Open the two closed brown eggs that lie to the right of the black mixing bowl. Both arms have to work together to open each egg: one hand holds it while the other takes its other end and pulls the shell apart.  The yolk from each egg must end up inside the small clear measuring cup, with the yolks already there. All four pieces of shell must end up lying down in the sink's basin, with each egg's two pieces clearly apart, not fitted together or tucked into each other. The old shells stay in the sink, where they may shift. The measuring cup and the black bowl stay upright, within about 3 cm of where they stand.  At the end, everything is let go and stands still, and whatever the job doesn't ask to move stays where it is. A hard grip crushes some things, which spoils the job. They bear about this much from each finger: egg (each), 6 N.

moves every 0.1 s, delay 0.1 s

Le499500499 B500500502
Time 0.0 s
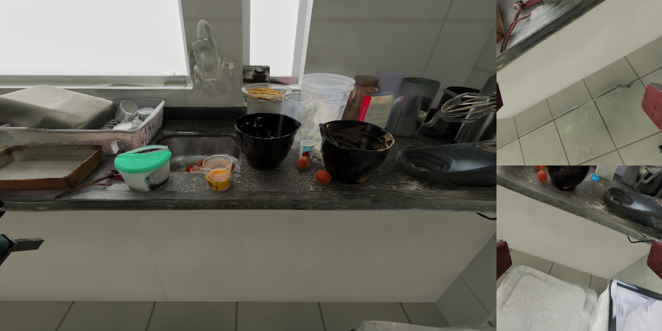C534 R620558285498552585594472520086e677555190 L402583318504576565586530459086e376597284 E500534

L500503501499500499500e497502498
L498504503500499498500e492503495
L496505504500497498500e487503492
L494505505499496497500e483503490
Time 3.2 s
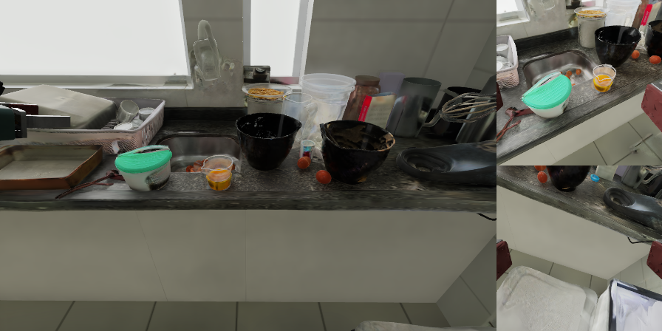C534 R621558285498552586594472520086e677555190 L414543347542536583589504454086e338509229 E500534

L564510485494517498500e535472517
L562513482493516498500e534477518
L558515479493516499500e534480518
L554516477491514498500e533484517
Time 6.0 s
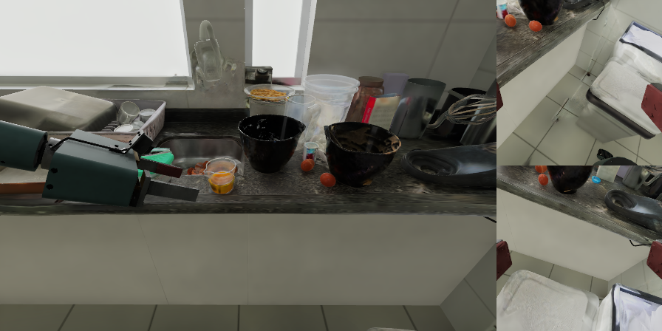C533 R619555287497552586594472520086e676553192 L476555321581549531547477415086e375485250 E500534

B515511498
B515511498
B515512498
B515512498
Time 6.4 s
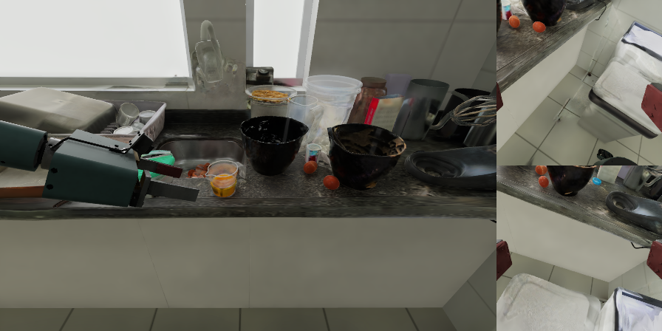C534 R619555285499552586594472518086e674552189 L477555323582549529544477413086e374485253 E500534

B515512498
B515511497
B516511497
B515511498
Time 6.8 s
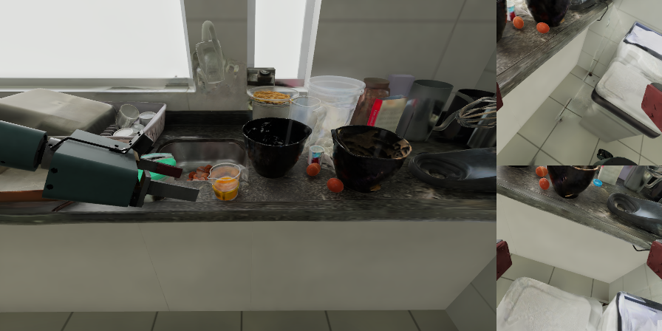C533 R619555287499552586594472518086e675552191 L477555324582549530545477414086e375485254 E500534

B515511498
B515512498
B515511498
B515512497
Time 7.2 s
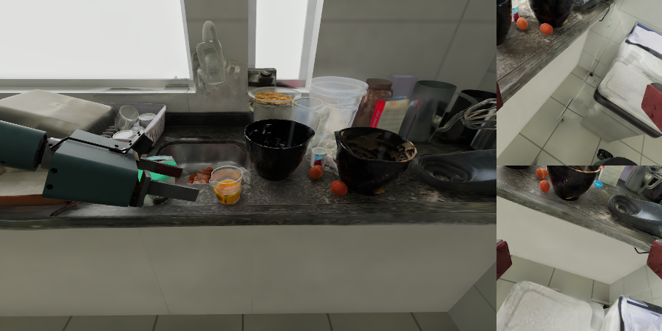C534 R620555285499552586594472519086e675553190 L477555322582549530545477414086e375485252 E500534

B515511497
B515512497
B515511498
B516512498
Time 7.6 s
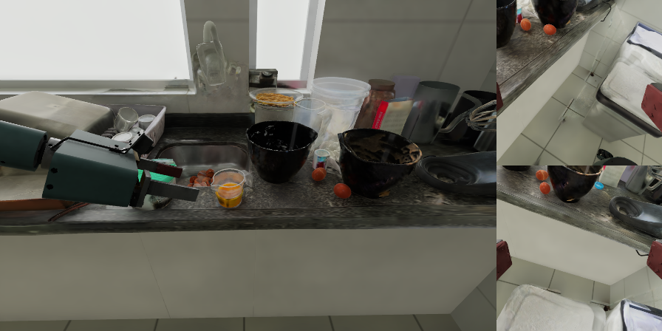C533 R620555286498552586594472519086e676552191 L477555321582549530546477414086e375485250 E500534

B516511498
B516512498
B515512498
B515512498
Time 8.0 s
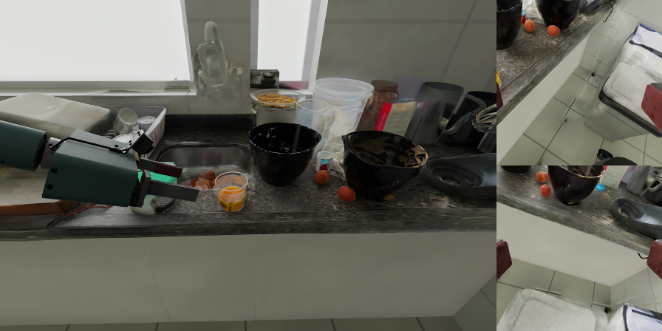C534 R621553284499552586594472518086e676550188 L478552321582549530545477414086e376483251 E500534

B515511498
B515511498
B515511497
B515511497
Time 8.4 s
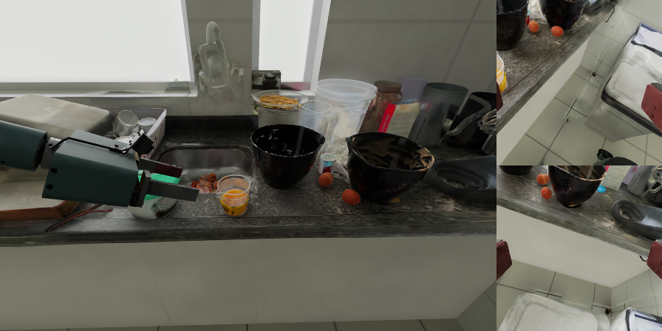C534 R618558284498552586594472519086e674555189 L475557320582549530546477414086e374488250 E500534

B515511498
B515511498
B515512498
B515512498
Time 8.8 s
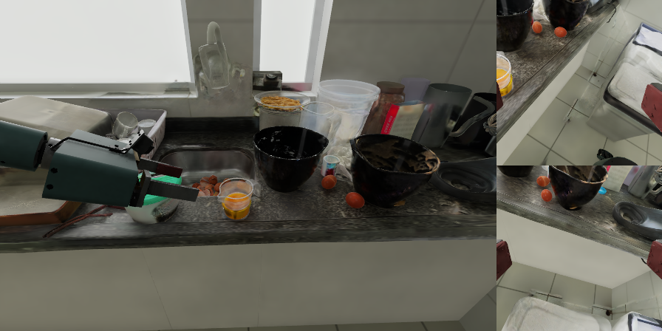C533 R616554288497552585594472521086e674551194 L473554322581549532547477415086e373484249 E500534

B515512497
B515512497
B515511498
B515511498
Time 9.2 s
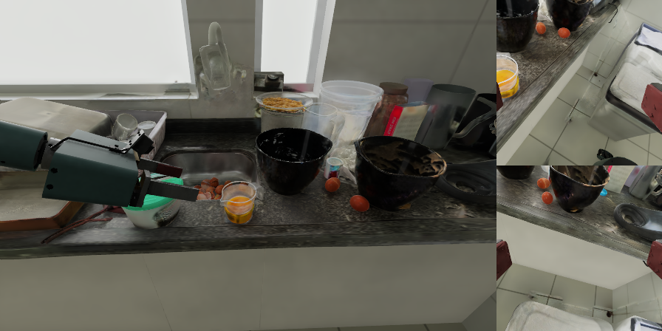C533 R620556285499552586594472518086e676553190 L478556322582549530545477414086e376486252 E500534

B515511498
B515511498
B515512497
B515512497
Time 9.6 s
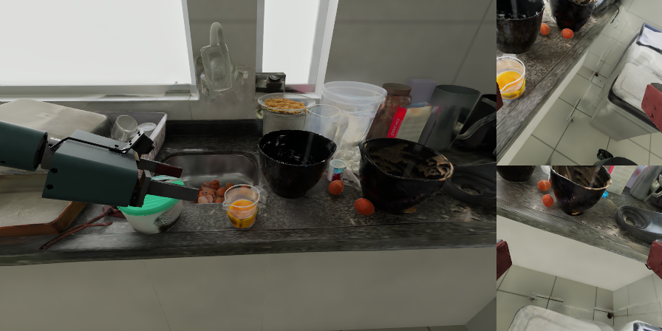C534 R616554286499552586594472519086e672551190 L473554322582549530545477414086e371484252 E500534

B515512498
B515511498
B515511498
B515511498
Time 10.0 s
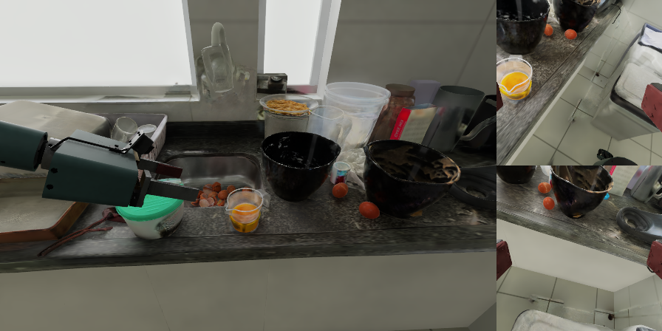C533 R621558286498552586594472520086e677555192 L477557321582549531546477414086e376488250 E500534

B515511498
B515512497
B515512497
B515512497
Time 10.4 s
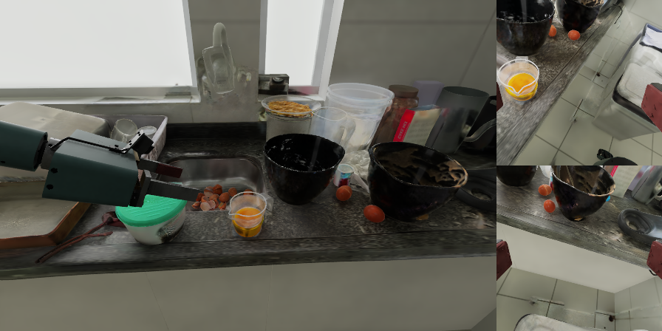C533 R623556289498552586594472520086e679553194 L480556324581549531546477414086e379486252 E500534

B516511498
B515511498
B515511498
B515511498
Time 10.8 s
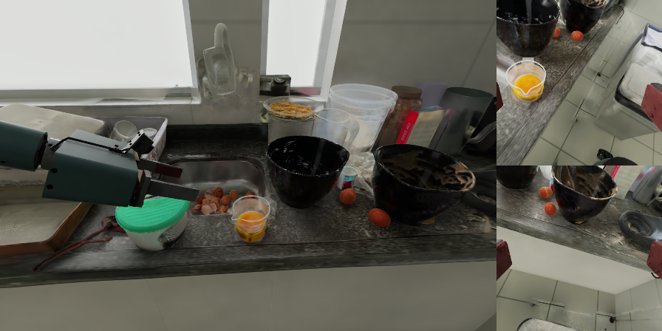C533 R625555289497552586594472520086e682553194 L481555323581549531547477415086e381485252 E500534

B515511498
B515512498
B515512498
B515512497
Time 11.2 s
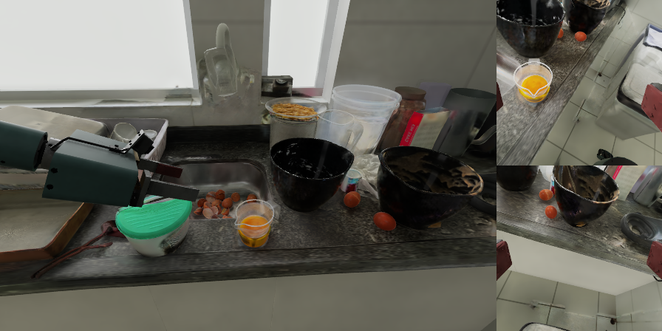C533 R620556285499552586594472518086e676554189 L477556322582549530545477414086e375486252 E500534

B515511497
B515511498
B515511498
B515512498
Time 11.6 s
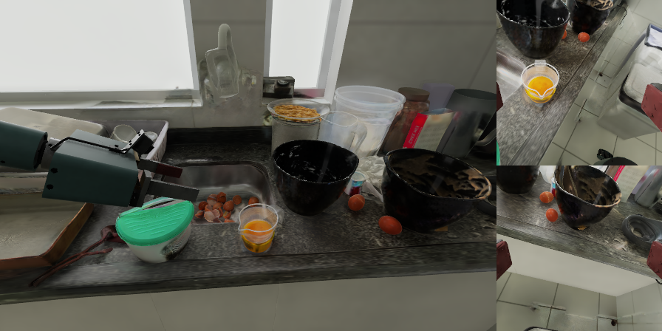C534 R617556283498552586594472519086e674553188 L475556319582549530546477414086e373486248 E500534

B515512498
B515512498
B515511498
B515511497
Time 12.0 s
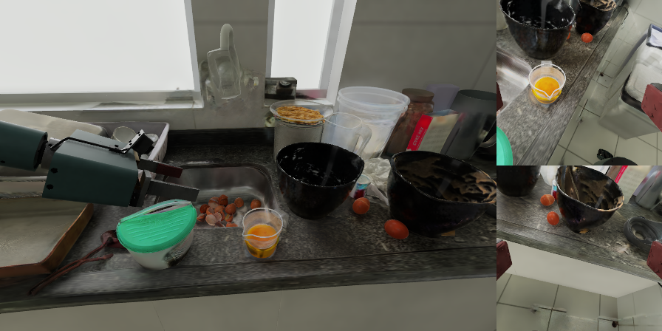C534 R616554286498552586594472519086e672551191 L473554321582549531546477414086e371484250 E500534

B515511497
B515511497
B516512498
B516512498
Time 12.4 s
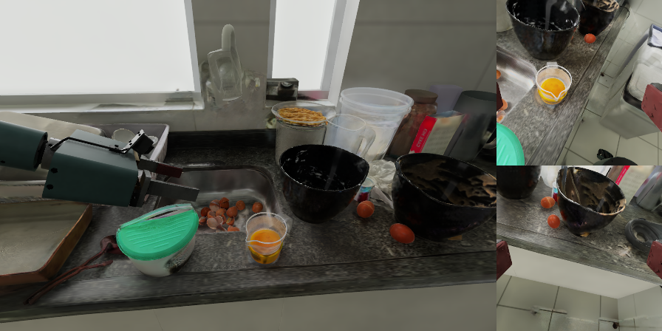C533 R619552288497552586594472520086e676550193 L476552322581549531547477415086e375482250 E500534

B515512498
B515512498
B515511498
B515511498
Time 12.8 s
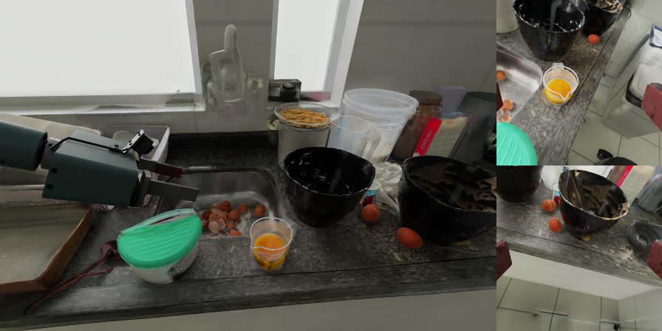C534 R620557287497552585594472521086e678554193 L476556321581549532547477415086e376487248 E500534

B515511497
B515511497
B515511498
B515512498
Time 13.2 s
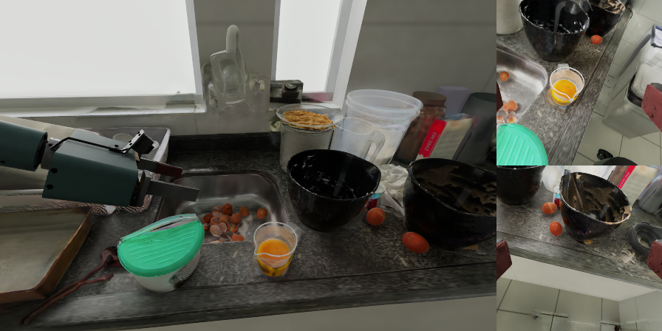C533 R619555286499552586594472518086e675552190 L477555323582549530545477414086e375485253 E500534

B515512498
B515512498
B515511498
B515511497
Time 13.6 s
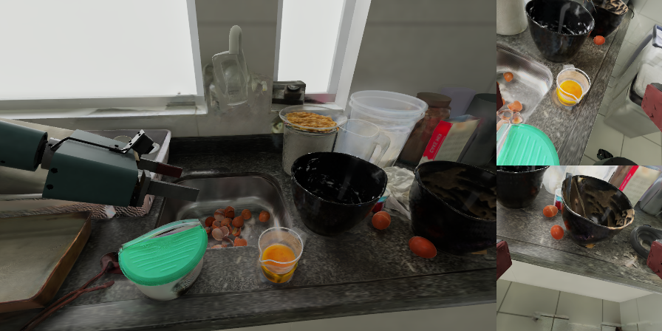C534 R621557286498552586594472519086e677554190 L478556322582549530546477414086e377487251 E500534

B515511497
B515511498
B515512498
B515512498
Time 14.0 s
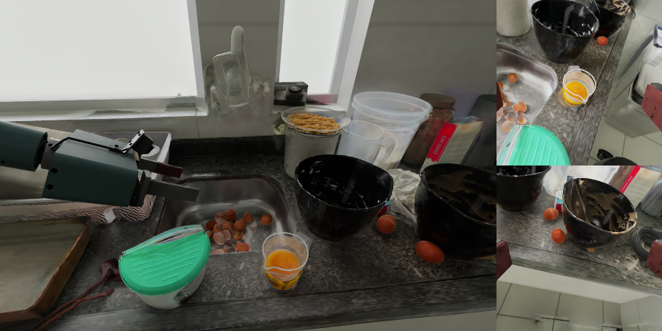C533 R620557282498552586594472519086e675554187 L477557319582549530545477414086e375487248 E500534

B515512498
B515512497
B515511498
B515511498
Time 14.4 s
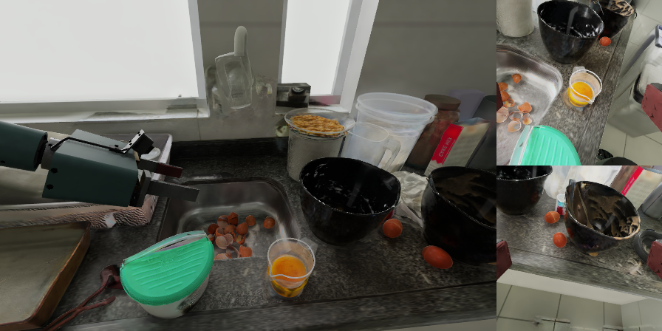C534 R622558283498552586594472520086e678555188 L478558317581549531546477415086e377488246 E500534

B515511498
B515511498
B515512497
B515512497
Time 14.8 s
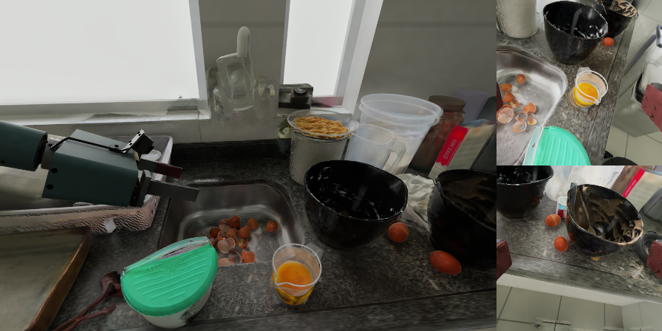C533 R621555287497552586594472520086e678552192 L477555321581549531547477415086e377485249 E500534

B515512498
B515511498
B515511498
B515511498
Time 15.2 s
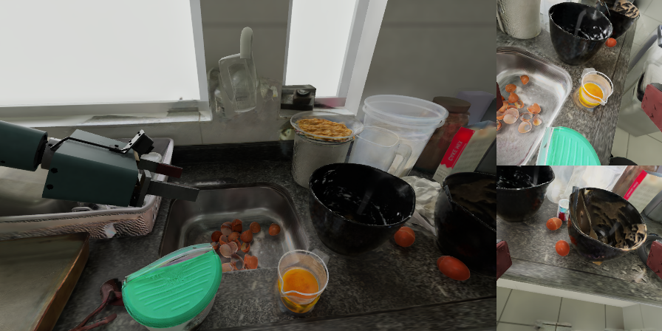C534 R620556285498552586594472520086e677554190 L477556320582549531546477414086e376486249 E500534

B515511497
B515512497
B515512498
B515512498
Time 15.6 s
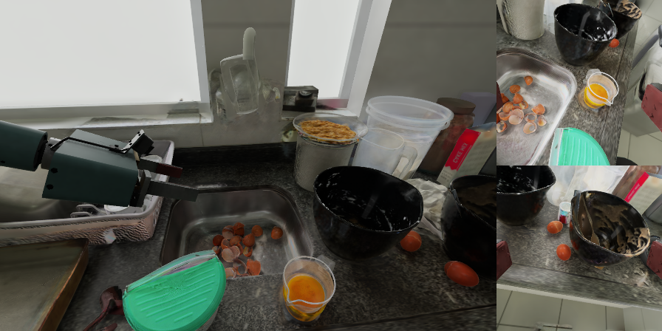C533 R621556284498552586594472520086e678554189 L478556319582549531546477414086e377486248 E500534

B515512498
B515511498
B511508498
B507505499
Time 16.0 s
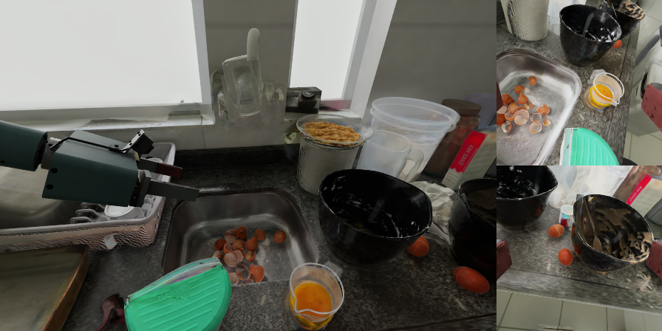C534 R620554287498552586594472520086e677551192 L477554322581549531546477415086e376484250 E500534

hold
hold
hold
hold
E371600
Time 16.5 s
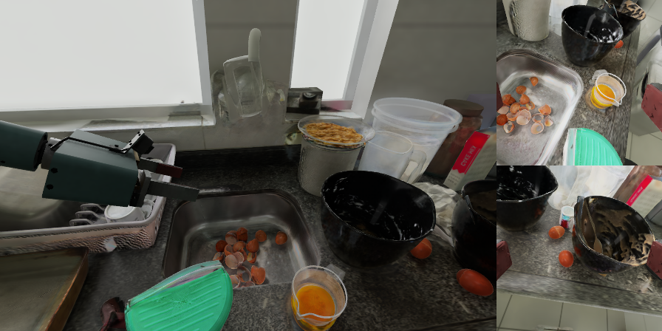C534 R621555280498552586594472519086e678552185 L478555316582549531546477414086e377485245 E497537

E371600
E414556
E476513
hold
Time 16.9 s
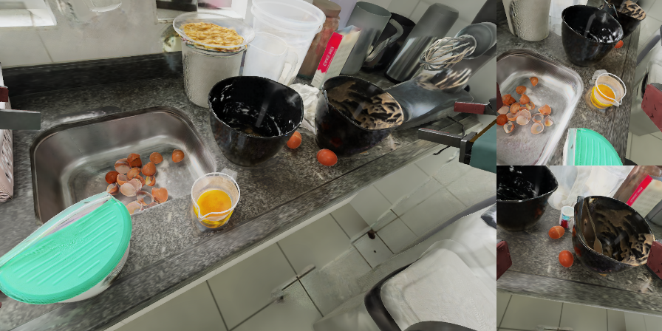C550 R590551330464552577578472556086e679547266 L444550305562549561577477440086e380481199 E474554

hold
R495506509496505500479
R489512517493510500479
R486521525489515499491
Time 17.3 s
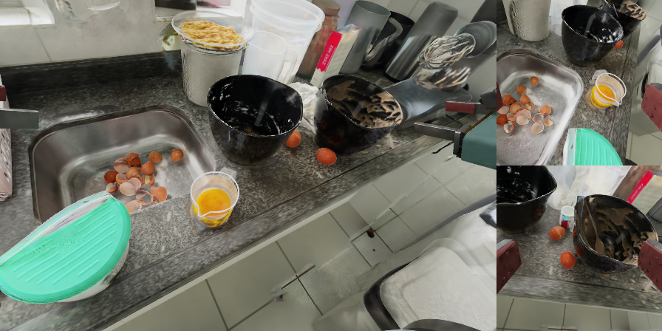C550 R587552333467554577581475553071e676535263 L444550305562549561577477440086e380481199 E474554

R483527531486518499500
R485536530486518497500
R486541527487517496500
R491549520490514495500
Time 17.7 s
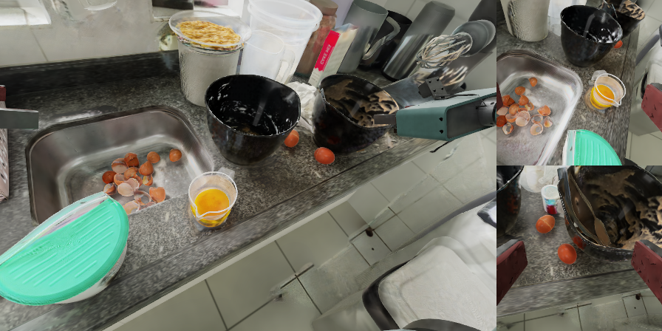C550 R581564346487568572593484533066e653491265 L444550305562549561577477440086e380481199 E474554

R496554515493512495500
R500557510494511496500
R501557508496509496500
R500554508501506499500
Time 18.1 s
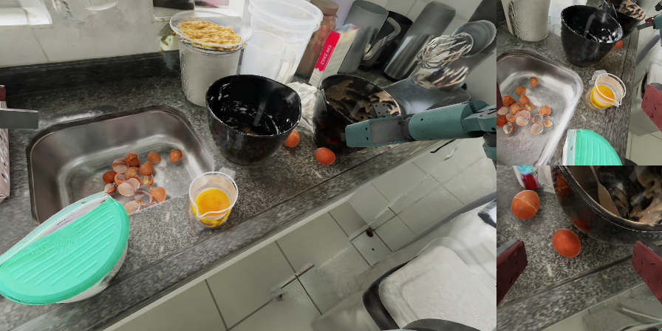C550 R578586352503576565597482516066e626480290 L444550305562549561577477440086e381481199 E474554

R499551509505504502500
R498543508509501504500
R497535507511499506500
R497526505509498505500
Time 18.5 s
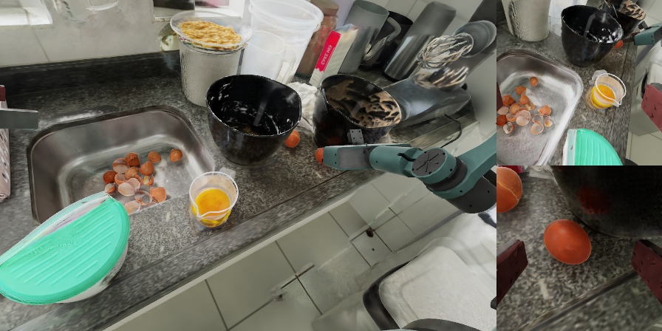C550 R578603356505570572598484509066e613491314 L444550305562549561577477440086e381481199 E474554

R498519503507498504500
R499509502503499502500
R500503500
hold
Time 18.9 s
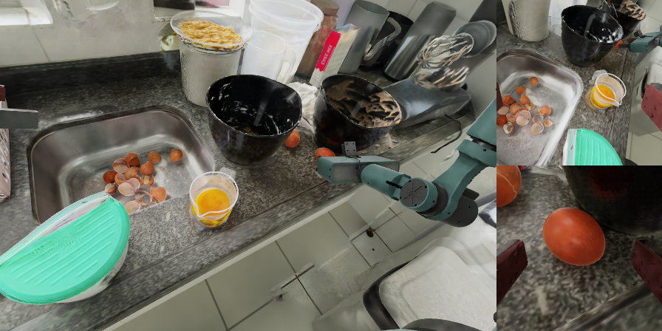C550 R577612358499563578599490509066e608504327 L444550305562549561577477440086e381481199 E474554

hold
hold
R499503503501500500495
R499506506502500500495
R499509508
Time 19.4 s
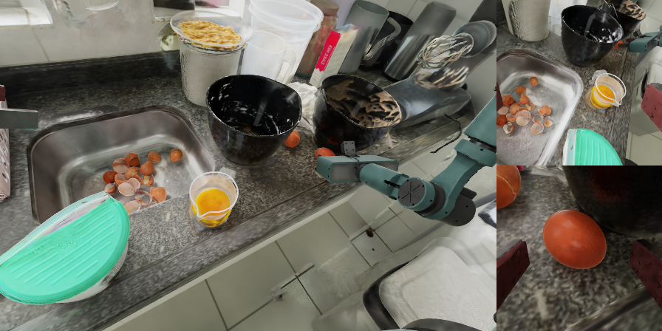C550 R577612358499562578599489509063e608505327 L444550305562549561577477440086e381481199 E474554

R498511510
R499510511
R500509511
R500507508
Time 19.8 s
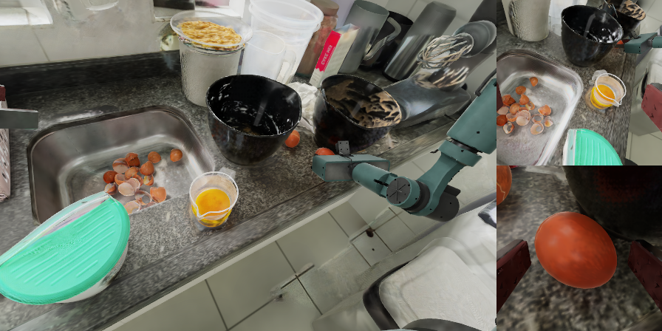C550 R577616363500561579599489509061e606508330 L444550305562549561577477440086e381481199 E474554

R500505505
R500502503
hold
hold
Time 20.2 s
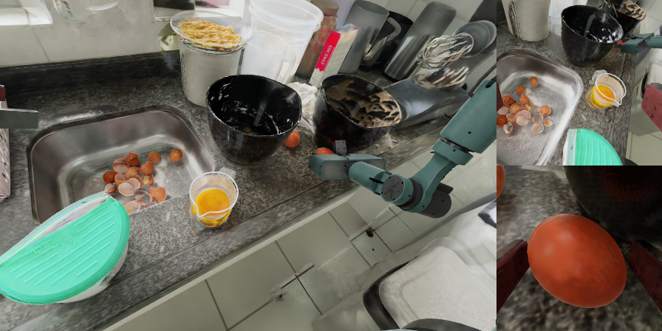C550 R577618365500561579599489509061e605510330 L444550305562549561577477440086e381481199 E474554

hold
R500500500500501500489
R500500500501501500489
hold
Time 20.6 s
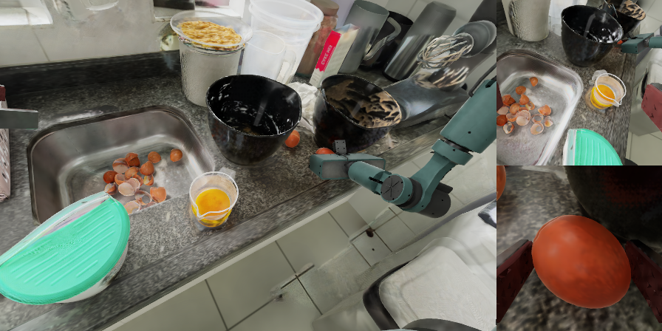C550 R576618365500561579599489509055e605510330 L444550305562549561577477440086e381481199 E474554

hold
hold
hold
R500500500500500500507
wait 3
R500498498
R499496497
R498495493
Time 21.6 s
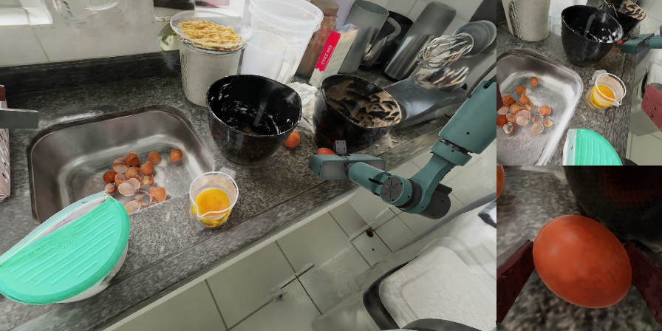C550 R577618365500561579599489508054e605510331 L444550305562549561577477440086e381481199 E474554

R497495488
R495495482
R494495478
R491496479
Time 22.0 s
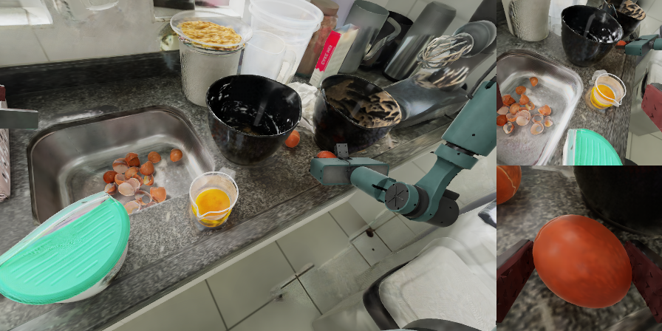C550 R575616359500561580599489508054e602510331 L444550305562549561577477440086e381481199 E474554

R489498482
R491499487
R493499490
R497499495
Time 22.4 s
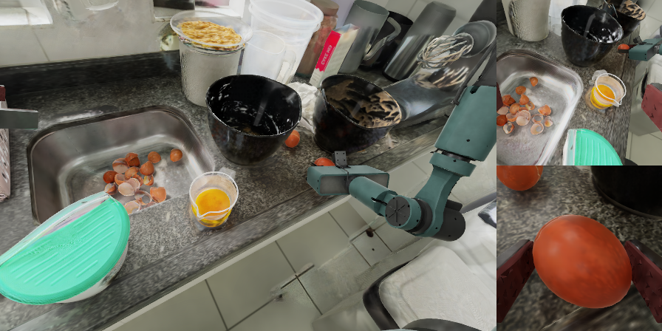C550 R571615352500561579599489508054e596513333 L444550305562549561577477440086e381481199 E474554

hold
hold
hold
R493500499
R486500497
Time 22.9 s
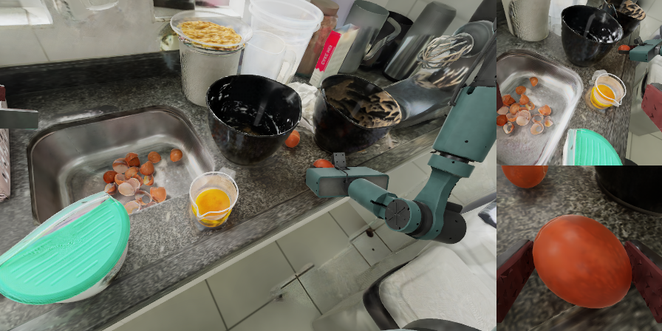C550 R570615351500561579599489508054e594513333 L444550305562549561577477440086e381481199 E474554

R476501496
R469502496
R472504498
R478505500
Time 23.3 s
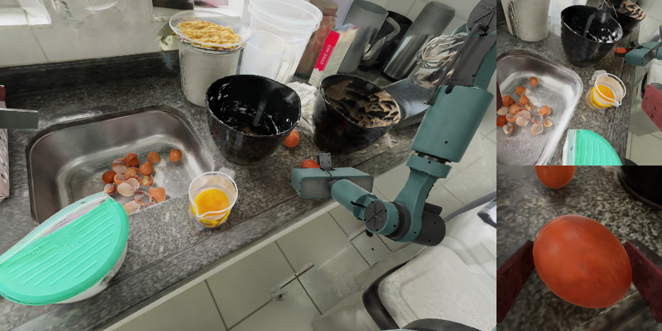C550 R561615350500561579599490508054e586515333 L444550305562549561577477440086e381481199 E474554

R487505500
R494506500
R499505500
R499503500
